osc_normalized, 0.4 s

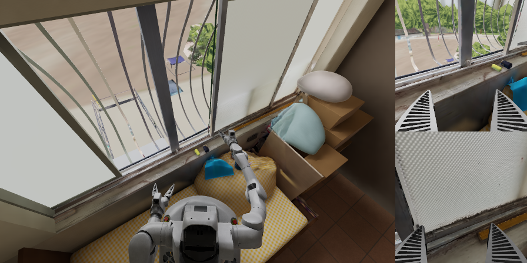R 870 -219 515, 92 13 -38, 14 -99 0, 118. L 336 258 536, 92 1 -38, 1 -100 1, 119. Camera -104 -6 1675, 64 3 -77, 4 -100 -1

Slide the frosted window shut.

[0.001, 0.003, 0.002, 0.000, 0.000, 0.000, -1.00, 0.000, 0.000, 0.000, 0.000, 0.000, 0.000, -0.99]
